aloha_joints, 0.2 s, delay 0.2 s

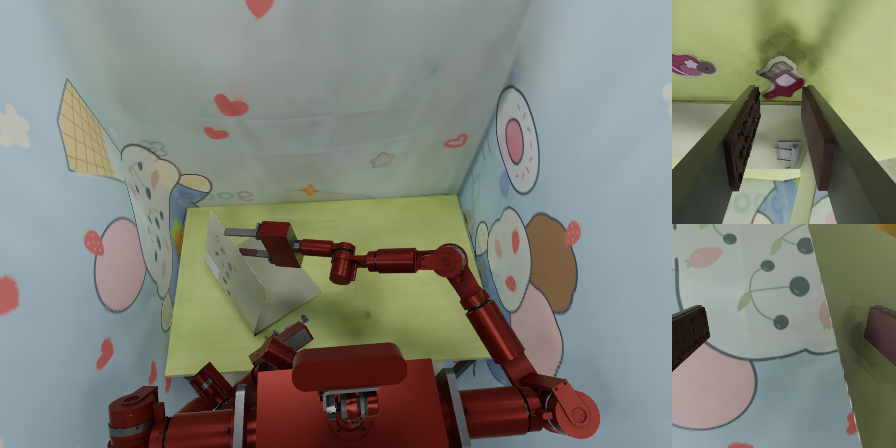R joints -162 -114 154 -61 -57 11 -90, 481 257 282, 24 96 -14, -3 -14 -99, 94. L joints 55 100 140 112 21 -133 -65, 296 195 36, 50 31 -81, -53 85 0, 24. Camera -98 20 1218, 55 -3 -84, -7 -100 -1
[0.965, 1.745, 2.445, 1.948, 0.370, -2.330, -1.134, 0.25, -2.821, -1.997, 2.687, -1.070, -1.001, 0.197, -1.578, 1.00]

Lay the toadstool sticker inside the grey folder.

[0.944, 1.804, 2.418, 1.793, 0.435, -2.192, -1.169, 0.13, -2.821, -1.997, 2.687, -1.070, -1.001, 0.197, -1.578, 1.00]
